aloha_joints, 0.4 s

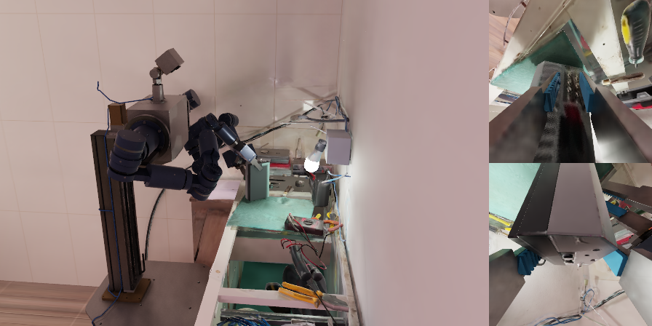R joints 160 -121 16 81 28 -95 62, 388 101 170, 55 36 -75, -55 83 -1, 59. L joints 59 102 90 118 -10 -121 29, 360 159 76, 43 -36 -83, 64 77 0, 25. Camera 526 -1714 845, -10 93 -34, 99 10 0
[1.037, 1.789, 1.562, 2.067, -0.176, -2.114, 0.506, 0.28, 2.793, -2.119, 0.277, 1.418, 0.492, -1.666, 1.083, 0.64]

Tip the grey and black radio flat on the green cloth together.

[1.052, 1.783, 1.573, 2.082, -0.197, -2.109, 0.508, 0.27, 2.793, -2.119, 0.277, 1.418, 0.492, -1.666, 1.083, 0.21]
